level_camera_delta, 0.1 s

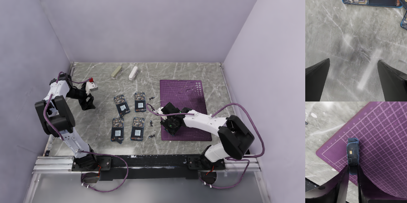R 129 922 361, -23 96 18, 64 1 77, 16. L -339 864 524, 63 73 28, 42 -1 -91, 86. Camera 954, 2 85 52, 100 -3 0

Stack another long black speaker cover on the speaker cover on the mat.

R501506500499500498484 L500500500500500500500
